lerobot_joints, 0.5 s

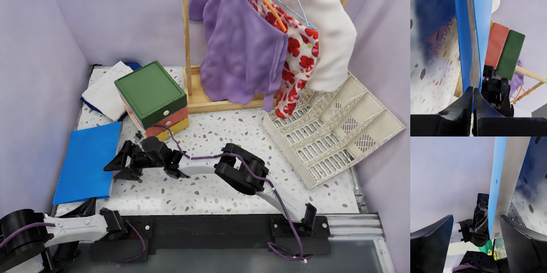R joints 67 141 97 31 -20 88, 175 340 116, 4 98 -21, -7 -21 -98, 65. L joints 120 116 34 -73 57 51, 87 411 74, 97 0 -23, 22 30 93, 3. Camera -157 31 973, 48 -1 -88, -1 -100 1
{"right_j1.pos": 66.7, "right_j2.pos": 141.2, "right_j3.pos": 97.0, "right_j4.pos": 31.3, "right_j5.pos": -20.3, "right_j6.pos": 88.4, "right_grip.pos": 75, "left_j1.pos": 120.4, "left_j2.pos": 115.8, "left_j3.pos": 34.4, "left_j4.pos": -73.2, "left_j5.pos": 56.9, "left_j6.pos": 50.8, "left_grip.pos": 4}

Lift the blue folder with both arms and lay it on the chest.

{"right_j1.pos": 67.7, "right_j2.pos": 140.1, "right_j3.pos": 92.4, "right_j4.pos": 31.6, "right_j5.pos": -18.5, "right_j6.pos": 87.8, "right_grip.pos": 85, "left_j1.pos": 120.3, "left_j2.pos": 116.1, "left_j3.pos": 35.0, "left_j4.pos": -72.0, "left_j5.pos": 59.2, "left_j6.pos": 51.0, "left_grip.pos": 0}
